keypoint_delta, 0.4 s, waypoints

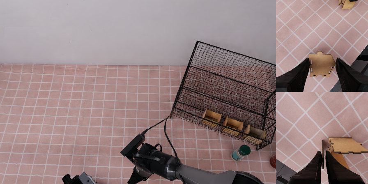R 26 889 156, 2 100 -1, 68 0 73, 9. L -152 875 101, 36 87 33, 67 0 -75, 51. Camera 939, 0 88 47, 100 -1 0

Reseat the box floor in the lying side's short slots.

R500497498500501507494501501 L500500500493500508508500492
